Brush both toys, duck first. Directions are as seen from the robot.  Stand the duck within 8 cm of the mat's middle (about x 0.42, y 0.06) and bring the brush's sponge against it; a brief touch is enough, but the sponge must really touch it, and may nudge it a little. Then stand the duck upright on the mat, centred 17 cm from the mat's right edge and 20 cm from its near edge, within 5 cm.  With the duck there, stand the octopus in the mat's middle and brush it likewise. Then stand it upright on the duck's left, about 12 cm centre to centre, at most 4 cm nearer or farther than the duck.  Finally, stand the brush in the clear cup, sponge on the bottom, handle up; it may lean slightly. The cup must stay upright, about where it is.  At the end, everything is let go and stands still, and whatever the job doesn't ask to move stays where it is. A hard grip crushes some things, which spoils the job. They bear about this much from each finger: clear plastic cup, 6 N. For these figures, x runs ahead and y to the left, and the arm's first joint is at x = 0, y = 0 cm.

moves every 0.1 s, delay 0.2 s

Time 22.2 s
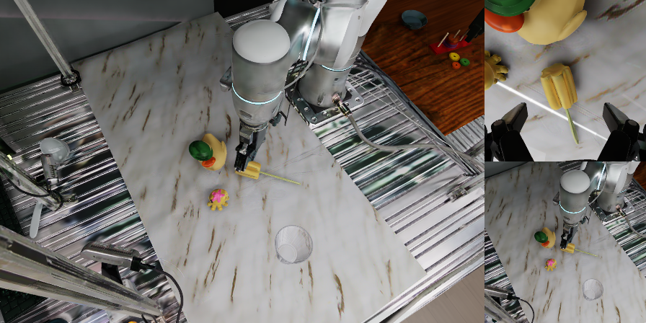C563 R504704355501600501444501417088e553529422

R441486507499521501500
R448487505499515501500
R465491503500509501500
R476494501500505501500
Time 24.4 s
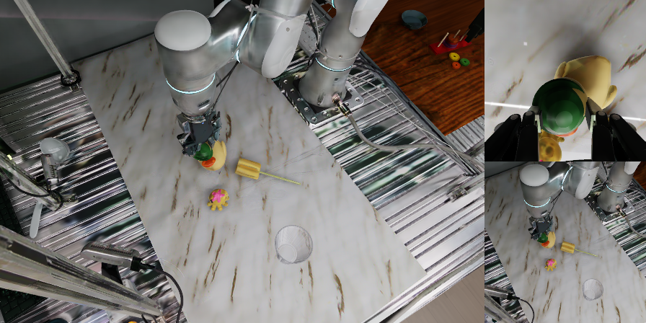C563 R476707359500600500420500441046e541533415

R500498498500499500460
hold
hold
hold
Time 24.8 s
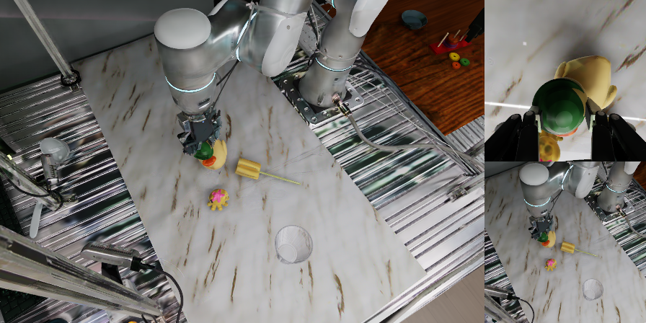C563 R476706359500600500419500441046e542532416

R500494500
R500488501
R495481516
R491479531
R488486551
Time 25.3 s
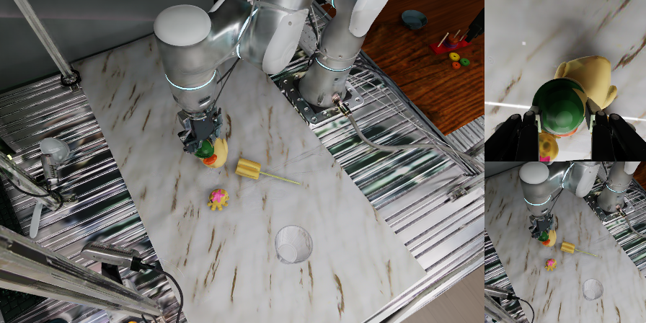C563 R475701363500600500421500439046e545531419

R488495564
R489501572500503500490
R489502572500503500490
R489502571501503499490
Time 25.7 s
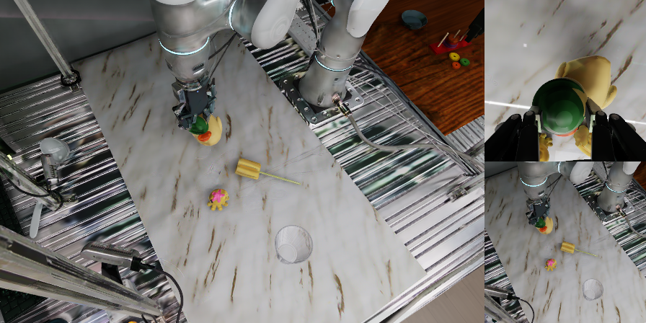C563 R470698385500600499421499439046e550529427

R489501570501503499490
R488500570500503500490
R488500570500503500490
R488501570500504500490
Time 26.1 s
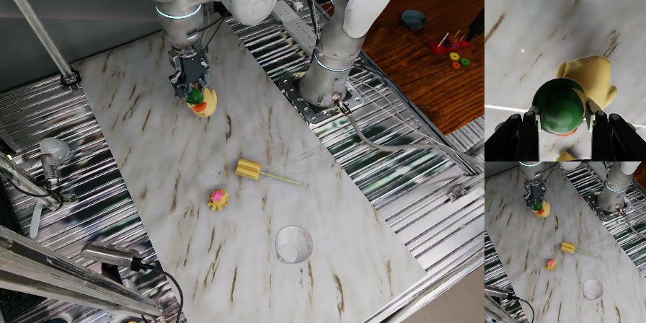C563 R464698412500600500421500438046e552528431

R488501569500503500490
R487501569500503500490
R487500569500503500490
R486500569500503500490
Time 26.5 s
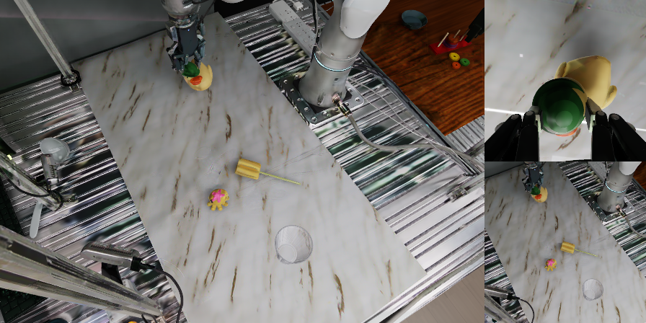C563 R460699434500600500421500439046e550529434

R485500569500504500490
R486502563501503500490
R487505556
R493513534
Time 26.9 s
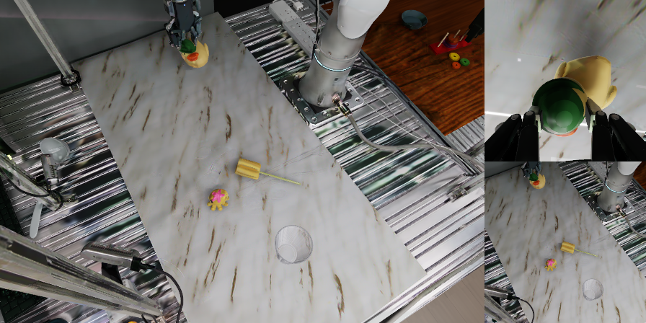C563 R455699460500600500420500439046e544530437

R497520518
R501519505
R502514502
R501507501500501500540
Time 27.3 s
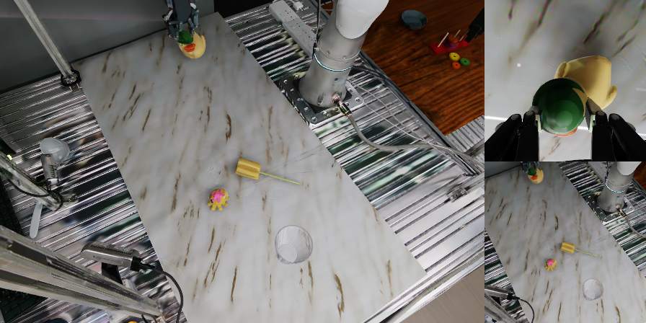C563 R453706469500600500420500440046e536533438

R501503501500501500540
R501501500500500500540
R502501500499500500533
R502501500499500500519
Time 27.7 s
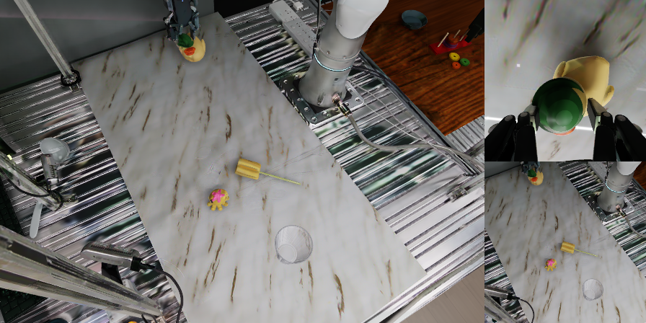C563 R453706469500600500419500441068e535534438

R501500501500501500505
hold
hold
hold
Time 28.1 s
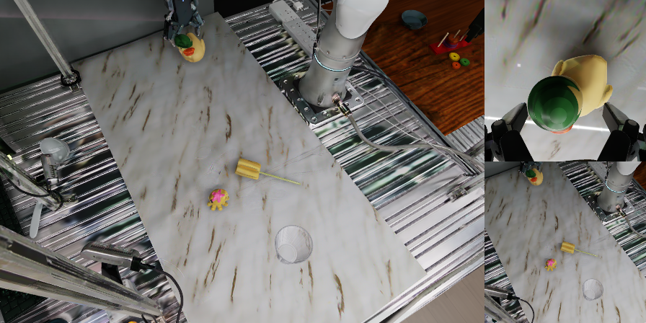C563 R453707469500600500419500441087e535534438

R500493499
R501487498
R503482480500500500488
R507481463500500500488
R512488442500498500489
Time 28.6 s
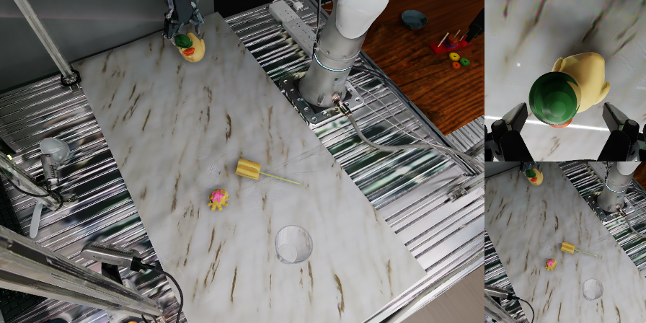C563 R454703467500600500418500442087e539532437

R516497432
R520503428
R522504429
R520503430
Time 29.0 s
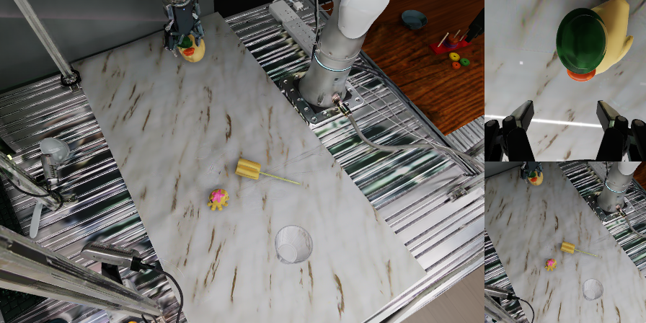C563 R458700443500600500418500443076e548529434

R519503429
R519503429
R519503429
R518503430
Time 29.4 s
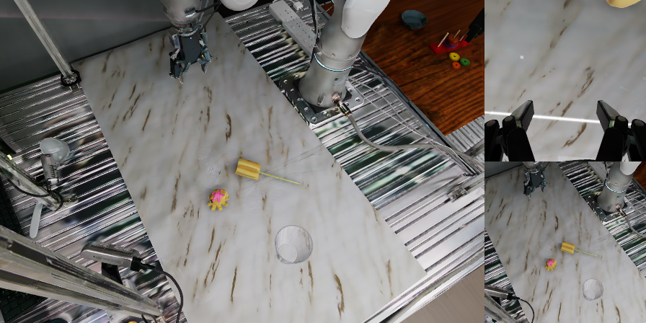C563 R465701416500600500418500443076e551528431

R517502430
R517502429
R515501428
R515502427
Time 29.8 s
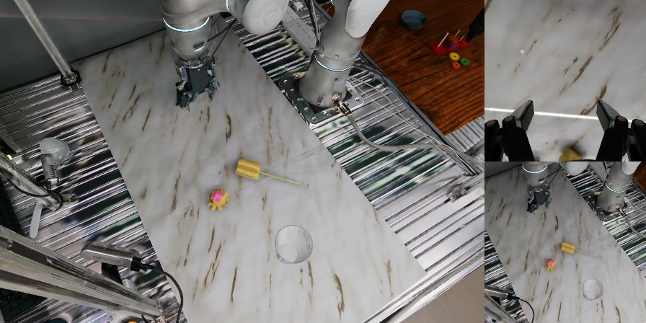C563 R473702386500600500418500443076e550529425

R516502427
R516501427
R515501427
R514501428
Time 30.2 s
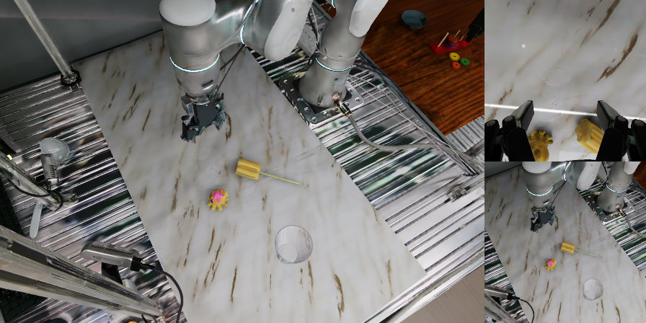C563 R480703359500600501418501442076e546531417

R514501429
R512500439
R509499447
R505499465
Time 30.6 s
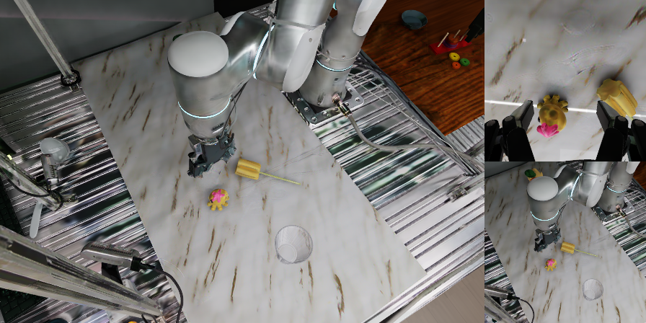C563 R485704337500600501419501441076e543534408

R503499476
R501499489
R500499495
hold
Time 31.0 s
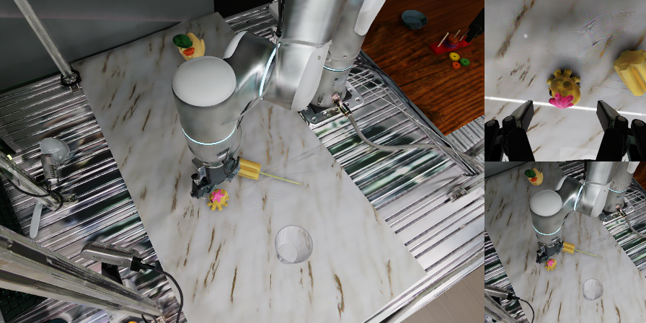C563 R487704328500600500419500441076e541535403

hold
R500507499
R500514499
R501526502
R501535504
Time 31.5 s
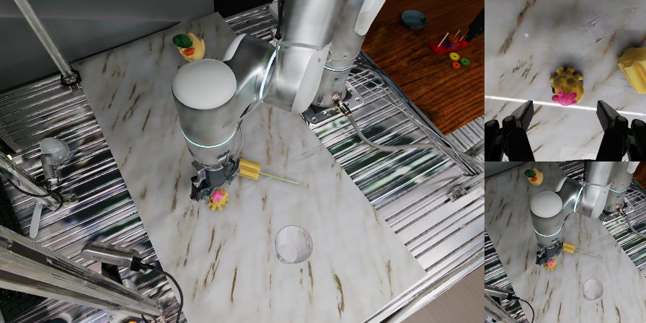C563 R487705326500600499419499441076e540537401

R503531506
R503523507
R501508503500500500460
R500501502500500500460
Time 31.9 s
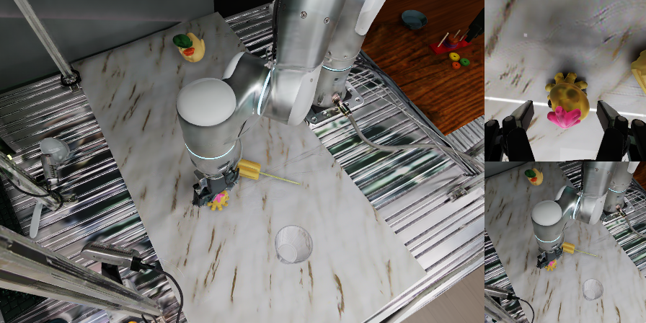C563 R487716327500600500419500441076e537540396

R500497501500500500460
R500496501500500500460
R500496501500500500460
R500495500500500500460
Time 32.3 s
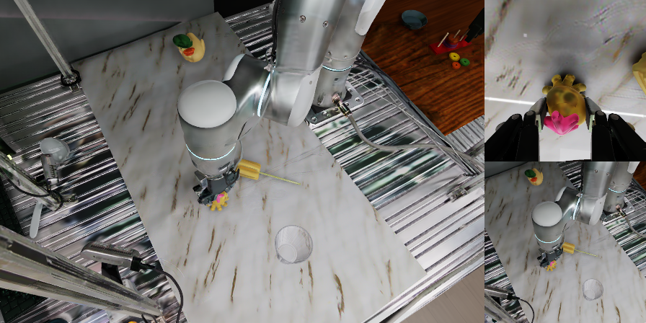C563 R487716327500600500419500441045e536540395

R500496500500500500460
R499498499
hold
hold
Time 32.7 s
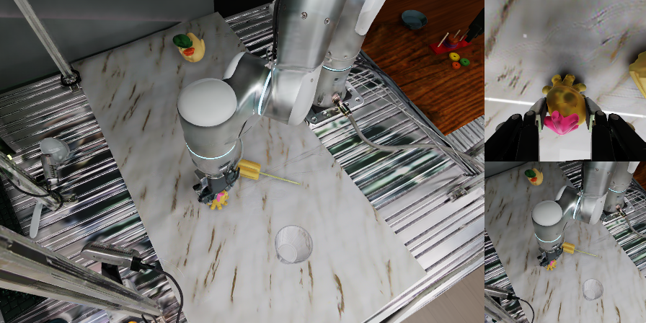C563 R487715327500600500420500441045e537540396

hold
R500493501
R500486502
R497481518499498500490
R494480535499496500490
R493488558500490500490
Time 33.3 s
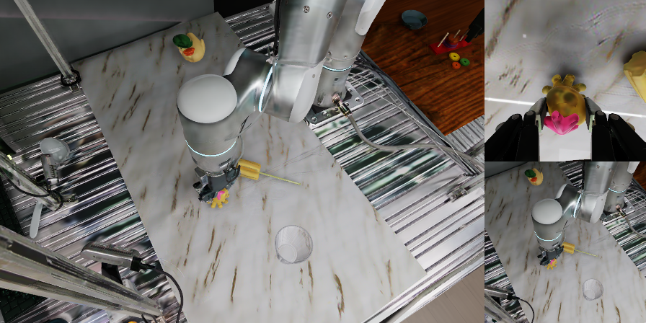C563 R487710329500600500421500438045e539537400

R495496569501483500490
R498505570501487500490
R499508565501492499490
R502516544501497499490
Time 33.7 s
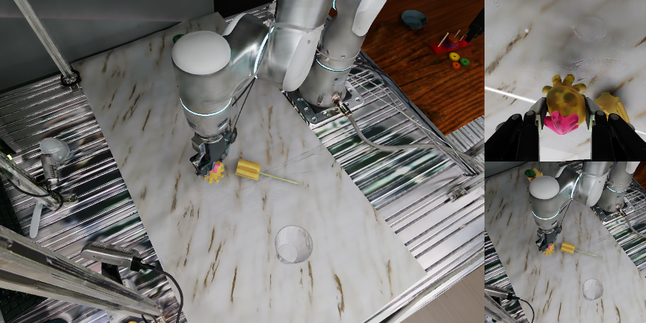C563 R483707351499600499435498424045e542533411

R502522523
R504521510
R504517508
R502508503501500500531
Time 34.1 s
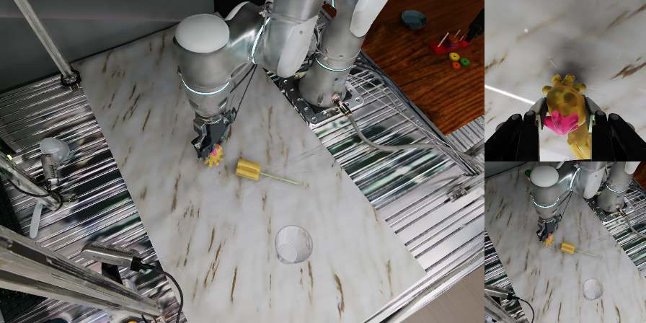C563 R483714362500600499437499422045e541533413

R501503502501500500531
R501501501500500500531
R500501501500500500522
R500501501500500500508
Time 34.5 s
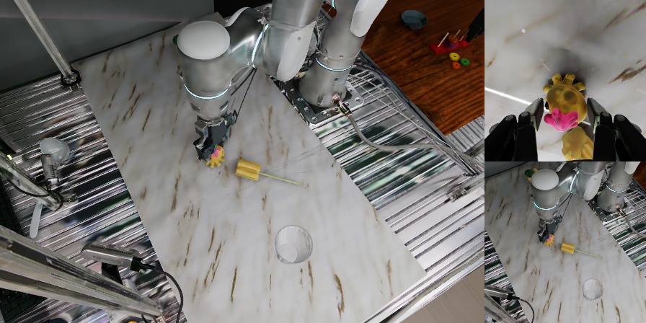C563 R483715362500600500437500422067e539534412

R501501502
hold
hold
hold
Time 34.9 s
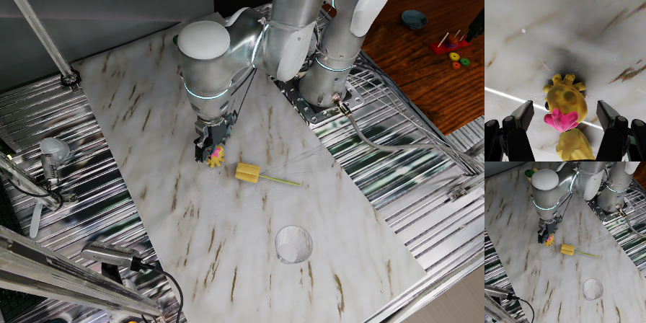C563 R484715362500600500437500422076e540534412

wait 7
R500494500
R500488500
R503473497
R506461493
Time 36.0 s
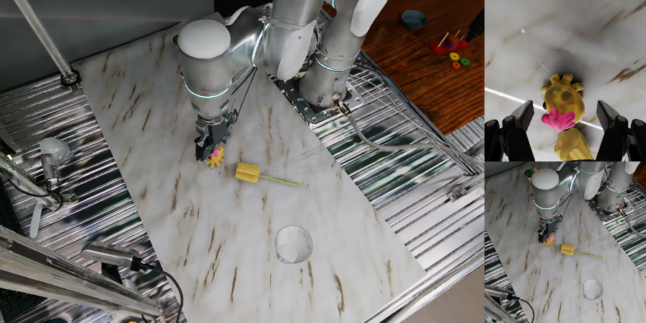C563 R485712364500600501437501422076e544532415

R523464481499495501464
R541474473499489501464
R559495472499481500466
R564509475500477500484
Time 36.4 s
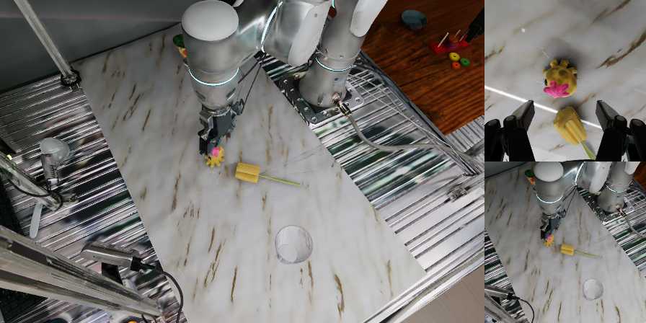C563 R492701359500600500442500418056e551529421

R563516481501476499500
R561516481501476499500
R550514484501483499500
R543512488501488499500
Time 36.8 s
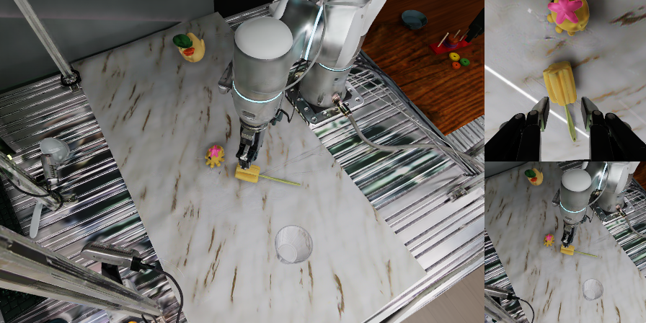C563 R517705348499600499473499404040e555528421

R528508493501494500500
R519505496501496500500
R509503498
R504502499
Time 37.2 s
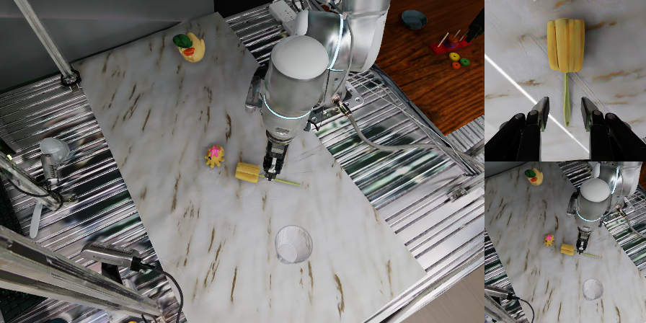C563 R526708345500600500482500402040e555529418

R502501500
R502500499
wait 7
R500508500
R500515501
R500527505
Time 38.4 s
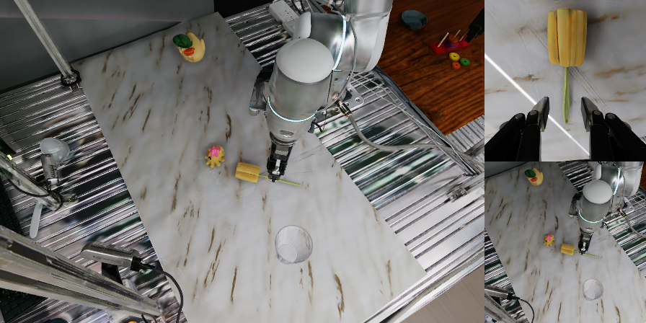C563 R527708343499600499482499402040e553529415

R500536508
R501532510
R500524513
R499511507501501500460
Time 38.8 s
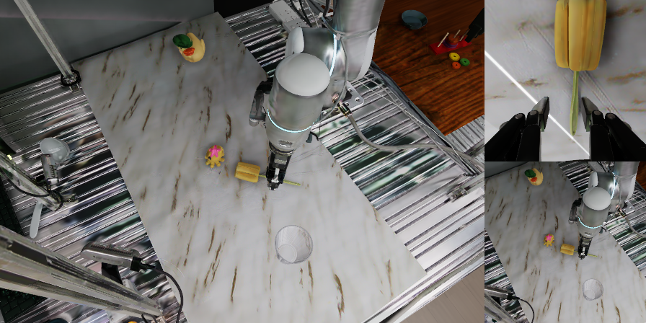C563 R528719343500600499482499402040e549532406

R499505505501501500460
R499501503500500500462
R499500501500500500480
hold
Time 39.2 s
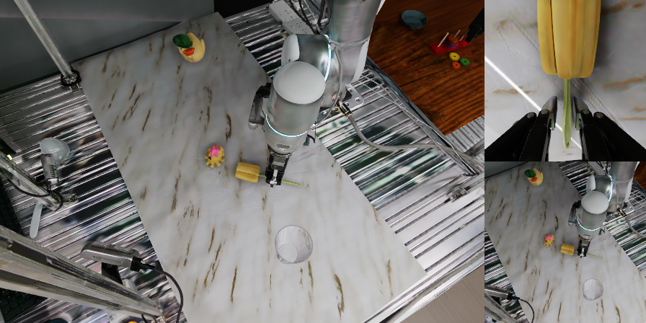C563 R527722345500600500482500402003e547534402

hold
R499494501
R499489501
R500486497
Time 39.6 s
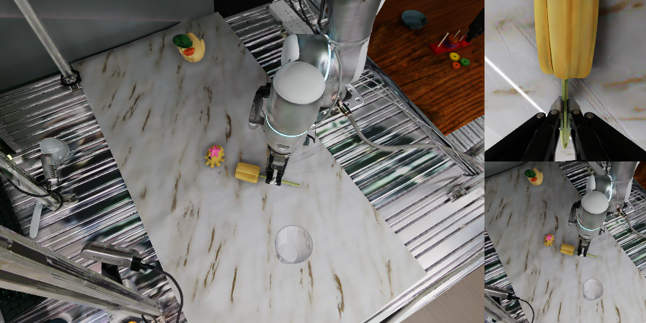C563 R527721346500600501482501402002e548533404

R500486495
R500491495
R499496496
R500499498
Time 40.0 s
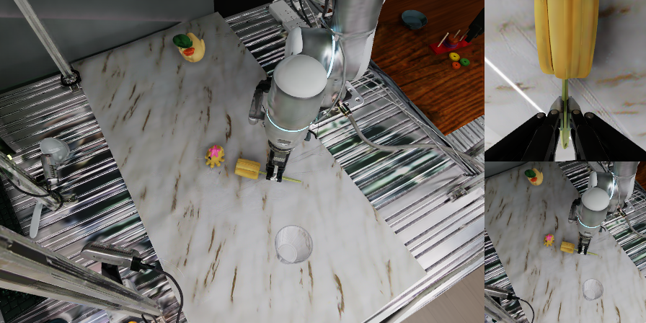C563 R527717345500600500482500402002e549532407

hold
hold
R495500505
R490501511
R482504522
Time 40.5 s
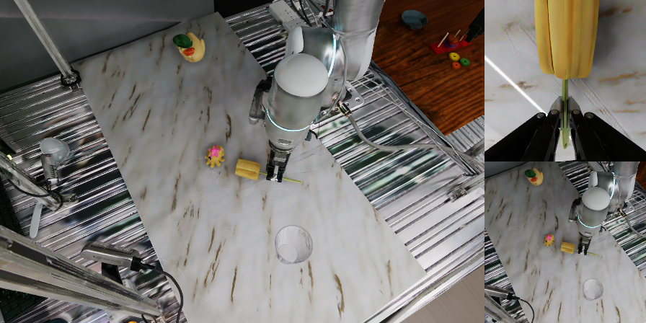C563 R526717346500600500482500402002e549532409

R477506531
R479505528
R483503519
R486501508
